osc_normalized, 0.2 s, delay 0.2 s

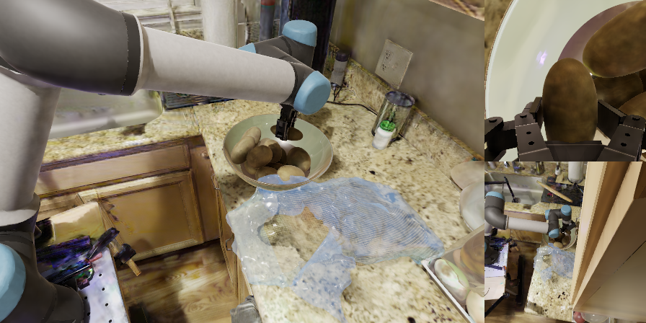R 699 143 86, 1 0 -100, -84 -55 -1, 45. Camera 259 -353 606, 36 62 -70, 86 -50 0

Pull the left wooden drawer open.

[0.002, 0.002, -0.003, 0.000, 0.000, 0.000, -0.34]
